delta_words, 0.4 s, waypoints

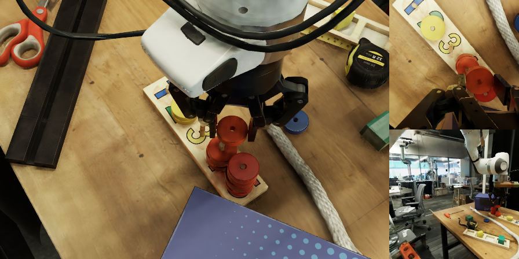R 45 477 255, 0 100 -2, 99 0 -10, 36. Camera 571, 0 88 47, 100 0 0

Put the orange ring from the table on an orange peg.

R left 14 down 13 near 3 tipaway 2 ccw 12 close 36
